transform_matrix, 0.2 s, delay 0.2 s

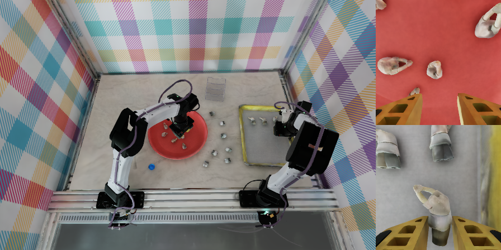R 312 -441 43, 33 -2 -95, -5 -100 0, 21. L 308 33 54, -2 -7 -100, 68 -73 4, 33. Camera -168 -3 946, 50 2 -86, -1 -100 -2
right matrix: 0.944 -0.055 0.327 0.312 -0.052 -0.999 -0.015 -0.441 0.327 -0.003 -0.945 0.043; gripper: 0.021
left matrix: 0.731 0.683 -0.019 0.308 0.680 -0.730 -0.072 0.033 -0.063 0.039 -0.997 0.054; gripper: 0.033

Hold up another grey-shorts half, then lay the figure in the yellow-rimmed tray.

right matrix: 0.950 -0.058 0.307 0.310 -0.056 -0.998 -0.015 -0.444 0.307 -0.003 -0.952 0.018; gripper: 0.000
left matrix: 0.705 0.708 0.037 0.315 0.709 -0.704 -0.036 0.037 0.001 0.051 -0.999 0.051
